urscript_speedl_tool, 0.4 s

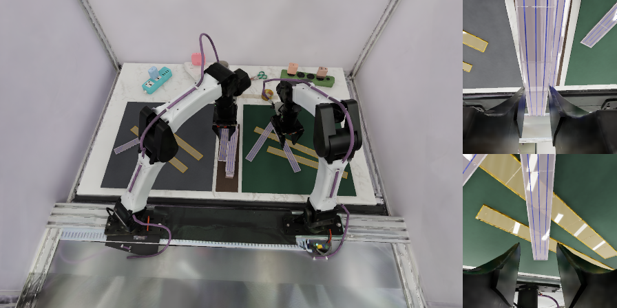R 212 818 509, 1 100 -4, 95 1 30, 44. L -30 737 487, 0 100 0, 100 0 -8, 27. Camera 866, -1 87 49, 100 1 0

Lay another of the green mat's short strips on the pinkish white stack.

speedl(in_tool([0.000, -0.001, 0.037, -0.02, 0.00, 0.00]), a=5) # right
rq_move(121) # right
speedl(in_tool([-0.001, 0.041, 0.074, 0.04, -0.04, 0.00]), a=5) # left
rq_move(193) # left
